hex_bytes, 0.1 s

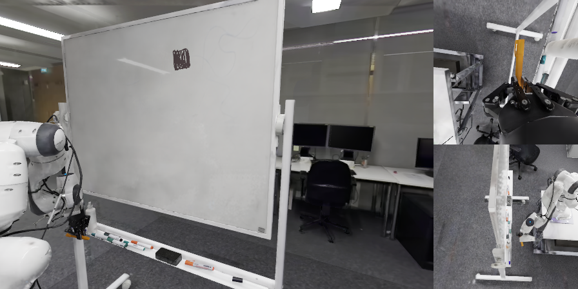R -685 645 994, 4 99 12, 27 -13 95, 14. Camera 705, 0 16 99, 100 -1 0

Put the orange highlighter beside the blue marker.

96783F80B8007FD80AFFF
